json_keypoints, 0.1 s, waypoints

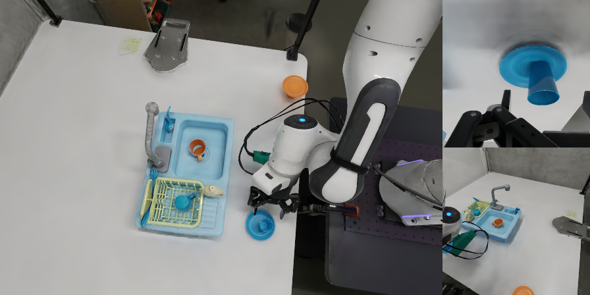R 374 121 75, 1 56 -83, -100 1 0, 80. Camera 513 174 829, 5 -31 -95, -99 -15 0
{"arm": {"points": [372.9, 54.6, 174.2, 423.4, 121.0, 74.6, 323.6, 121.8, 74.6]}}

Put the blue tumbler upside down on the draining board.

{"arm": {"points": [373.2, 69.7, 149.1, 423.3, 136.5, 49.5, 323.4, 137.7, 50.1]}}
